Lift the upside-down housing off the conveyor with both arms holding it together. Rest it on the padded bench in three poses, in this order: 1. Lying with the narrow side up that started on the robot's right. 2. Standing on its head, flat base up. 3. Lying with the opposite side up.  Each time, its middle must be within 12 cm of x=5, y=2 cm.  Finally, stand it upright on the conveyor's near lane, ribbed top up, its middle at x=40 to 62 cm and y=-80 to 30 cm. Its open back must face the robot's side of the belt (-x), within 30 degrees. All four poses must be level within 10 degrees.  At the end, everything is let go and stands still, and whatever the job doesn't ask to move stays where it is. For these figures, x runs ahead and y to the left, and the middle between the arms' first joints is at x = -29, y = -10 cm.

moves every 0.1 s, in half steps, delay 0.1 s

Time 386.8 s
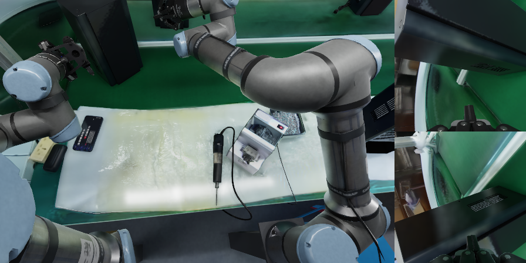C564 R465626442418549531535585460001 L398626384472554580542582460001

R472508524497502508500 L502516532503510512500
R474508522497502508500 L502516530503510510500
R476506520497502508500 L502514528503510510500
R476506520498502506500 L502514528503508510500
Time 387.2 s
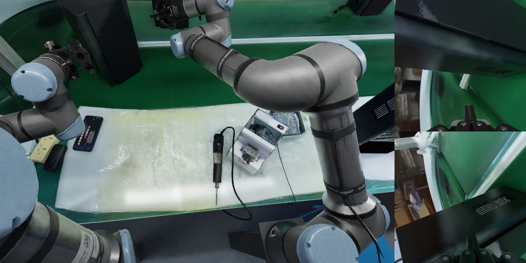C564 R461628444417546531532585458001 L398628387473551582536584459001

R483504515 L502510522503506508500
R483504515498502504500 L502510520503506508500
R485504513 L502508520502506506500
R485504513500502504500 L503508518502506506500
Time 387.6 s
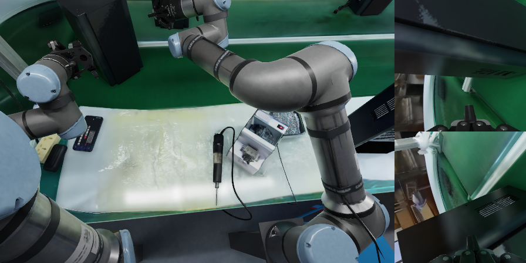C564 R459628446416545531530585457001 L398630390474549583532585459001

R485504513500502504500 L503508518502506506500
R487504513 L503508516502506506500
R487504513500500504500 L503508516502506506500
R489504511 L503506516502506506500
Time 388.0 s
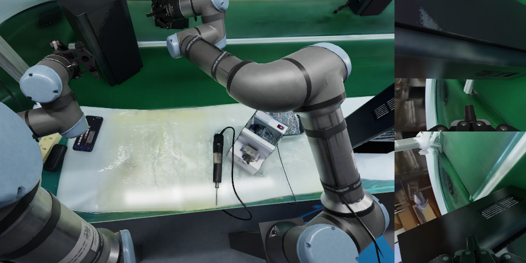C564 R457629448416544532528586457001 L398631392474549584529586459001

R489502511498500504500 L503506514502504506500
R489502509 L503504514502504504500
R491502509 L503504512
R491502507 L503504510502504504500
